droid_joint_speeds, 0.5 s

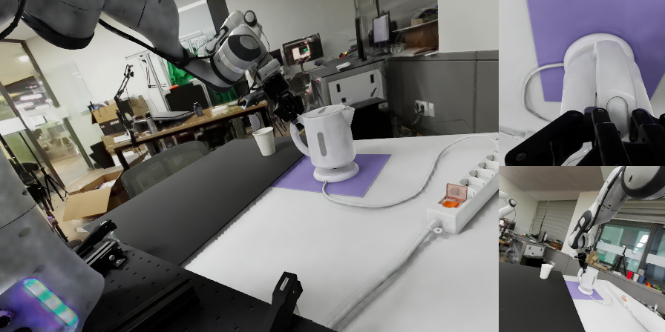R joints 35 60 -39 -82 11 129 95, 711 -17 169, -2 -43 -90, 100 -4 0, 19. Camera 15 -420 379, 67 65 -35, 59 -76 -28

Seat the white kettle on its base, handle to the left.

[0.01, 0.03, 0.01, -0.02, 0.02, 0.04, 0.01, 1.00]
